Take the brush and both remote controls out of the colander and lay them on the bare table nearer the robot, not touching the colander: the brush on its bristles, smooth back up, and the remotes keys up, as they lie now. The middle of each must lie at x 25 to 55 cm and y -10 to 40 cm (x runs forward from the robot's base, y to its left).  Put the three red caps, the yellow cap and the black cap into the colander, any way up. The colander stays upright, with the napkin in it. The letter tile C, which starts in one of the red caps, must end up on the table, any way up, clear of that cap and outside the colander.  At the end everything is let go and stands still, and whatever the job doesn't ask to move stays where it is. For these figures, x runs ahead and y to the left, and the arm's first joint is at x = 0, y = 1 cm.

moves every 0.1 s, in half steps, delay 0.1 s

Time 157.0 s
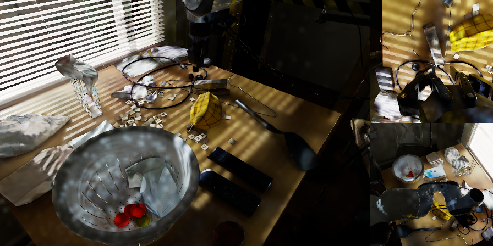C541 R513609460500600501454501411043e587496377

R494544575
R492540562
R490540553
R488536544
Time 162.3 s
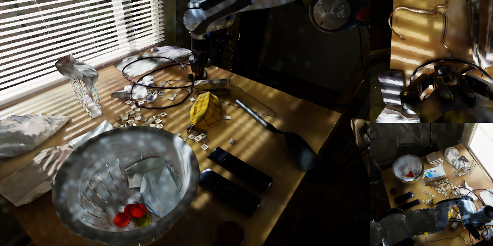C541 R516632483500600500455500411031e587529394

R503500498499500498469
R503498498
hold
hold
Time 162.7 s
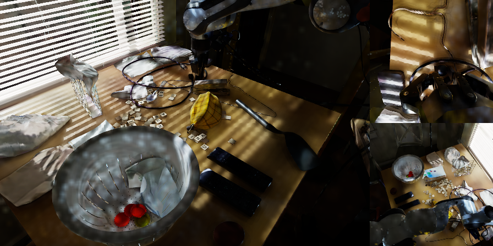C541 R516632483500600499455499411031e587529394

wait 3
R503484500
R503468500
R503450500
R504434499
R506444498
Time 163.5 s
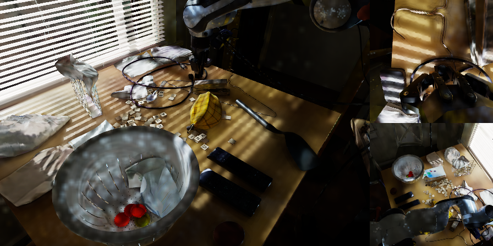C541 R515629483500600499455499411031e587528394

R509462496
R512482493
R514494492
R514498492
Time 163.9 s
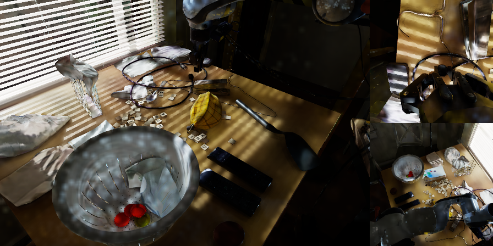C541 R515623484499600499455499411031e588525394

R514498492
R511496492
R507494492
R502496493
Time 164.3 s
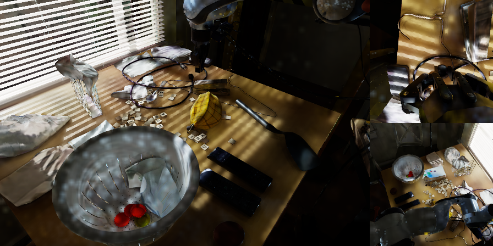C541 R516624484500600499455499411031e588524394

R499498496
hold
hold
R499504506
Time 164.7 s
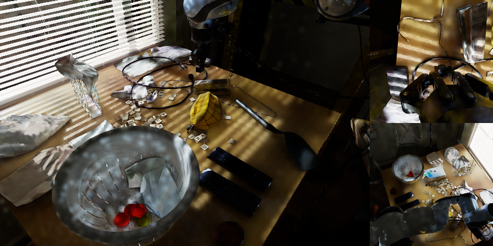C541 R516623482501600498455499411031e588522393

R499502506
R499502506
R499500506
R498500504
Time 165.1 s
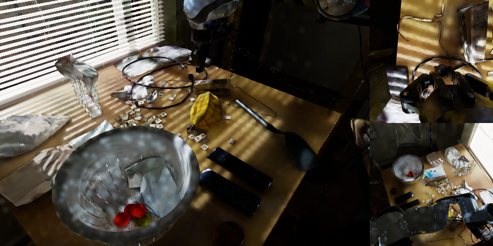C541 R516623483500600499455499411031e587522393

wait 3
R491488484
R482476466
R469454433
R462436403
R465432391
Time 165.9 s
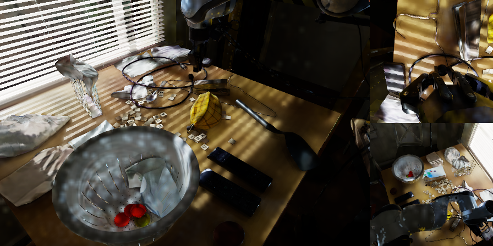C541 R511619477500600500456500410031e586517389

R474434389
R486442395
R499462423
R502468426
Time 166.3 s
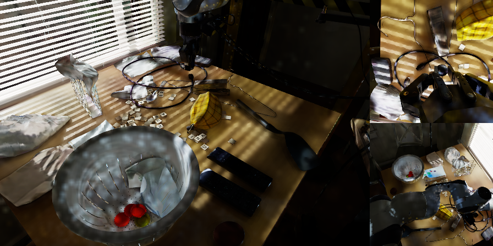C541 R505611464500600500456500410031e584507382

R500470424
R493466415
R494470426
R492470423
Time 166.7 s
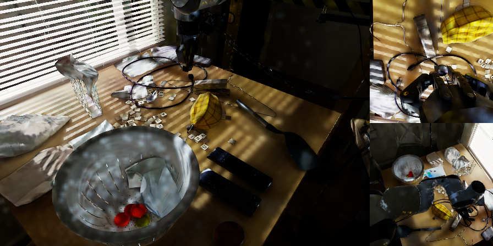C541 R503607454500600499456500410031e584500376

R491470419
R491470412
R494474426
R495476424
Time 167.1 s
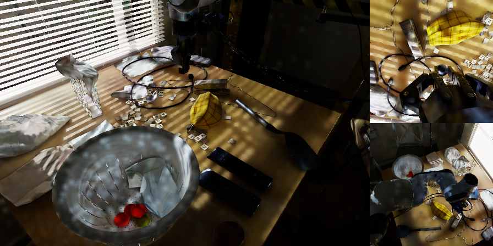C541 R499603443500600499456499410031e584494370

R492476420
R491476412
R493480428
R492478423
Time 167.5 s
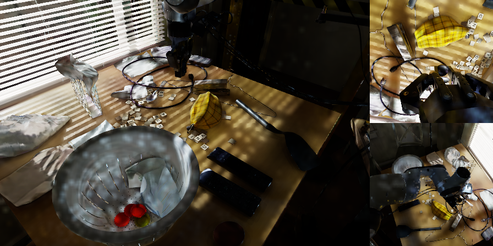C541 R497600432501600499456499410031e585489365

R492478420
R489476413
R493480428
R490480424
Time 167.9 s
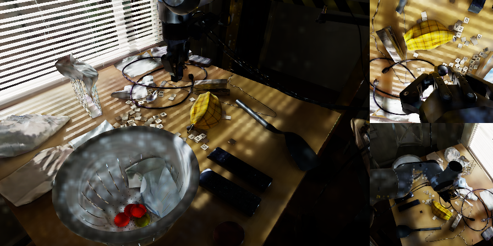C541 R494597419501600499456500410031e586485359

R490480420
R486478412
R489480426
R486478422
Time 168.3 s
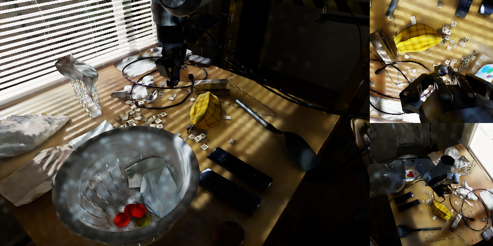C541 R491595409501600499456500410031e587482355

R487478420
R485478411
R488480428
R488480424
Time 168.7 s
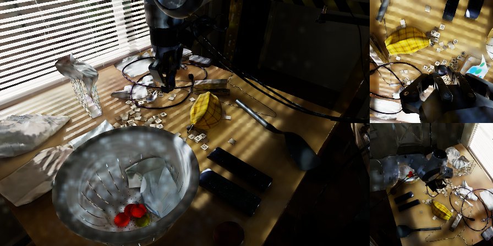C541 R489592398501600499456500410031e588480351

R488478421
R485478411
R489480426
R488480424
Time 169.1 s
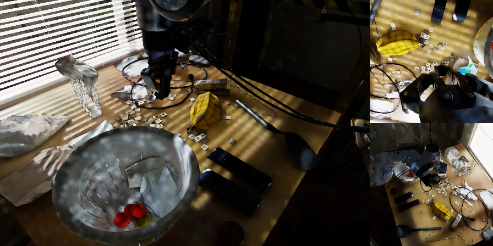C541 R485590387500600500456500410031e589478347

R488478421
R486476412
R493480428
R492482423
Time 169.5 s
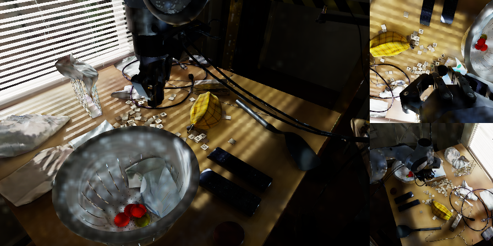C541 R482587374499600500456499410031e589477343

R492482420
R491482412
R493484428
R490488424
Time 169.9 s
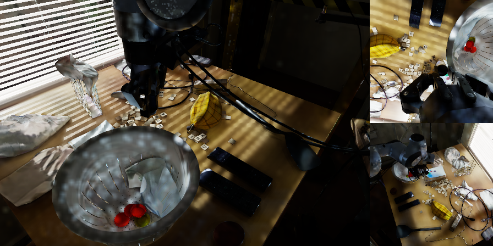C541 R480586364499600500456499410031e590477340

R488494421
R484496412
R484496429
R481508429
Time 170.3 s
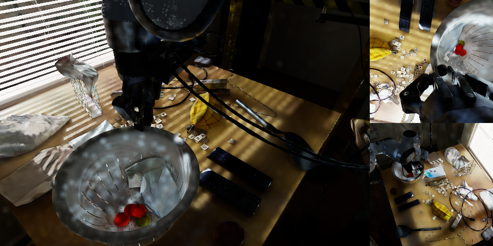C541 R478586350499600499456499410031e590477337

R478522431
R475536424
R474534439
R471548442
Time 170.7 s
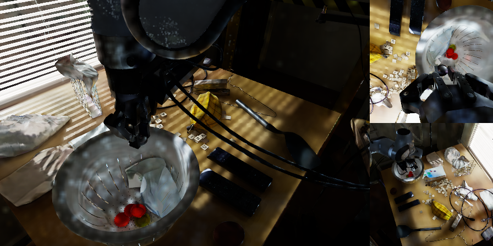C541 R477588341500600499456499410031e589478334

R468558444
R465568441
R467558453
R469566456
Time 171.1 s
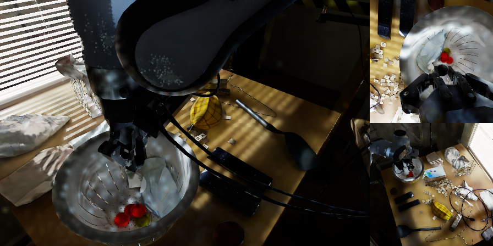C541 R476597332501600499456500410031e585482331

R468574461
R470570467
R475574477
R475570484
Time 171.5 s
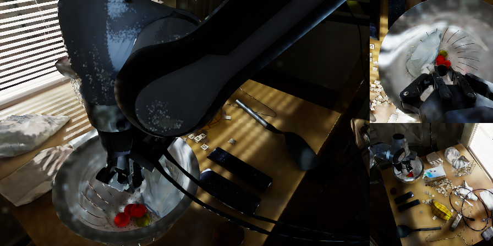C541 R475605328501600500456500410031e581486329

R477562490
R478554491
R480544490
R480536490
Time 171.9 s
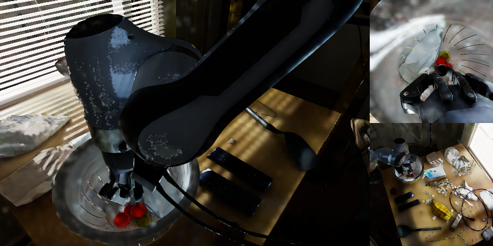C541 R474614327501600501456501410031e578490328

R480530490
R482528489
R482528489
R482524489496504501490
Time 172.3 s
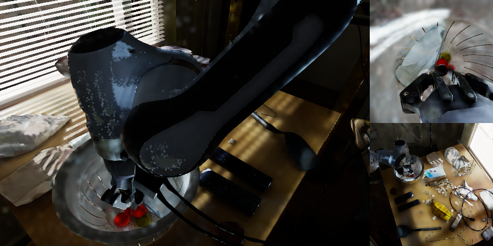C541 R474617327501600501456501410031e577493328

R482522489496506501490
R482522489496506501490
R482518489496504501490
R482514489
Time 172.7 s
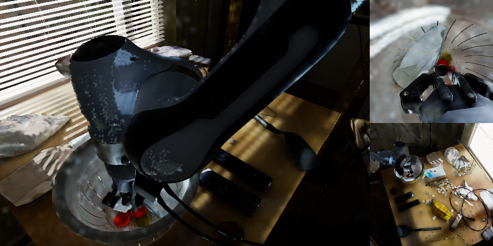C541 R474620327501600501456502410031e576494327

R483510490496504501516
R483508490496504501516
R483508490496504501516
R486508491496504501510
